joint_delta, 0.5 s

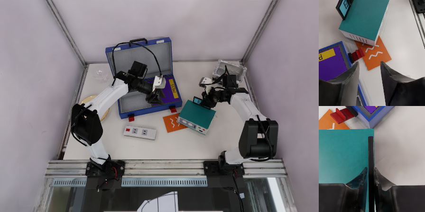R joints -1 85 59 -35 -43 -48, 324 -214 129, 36 68 -64, 86 -50 -4, 7. L joints -29 102 89 -47 57 54, 295 2 211, -15 -87 -46, -99 17 1, 33. Camera -179 -3 962, 50 3 -86, 0 -100 -3

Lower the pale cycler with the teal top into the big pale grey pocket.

R482533618277407273493 L500500500500500500499
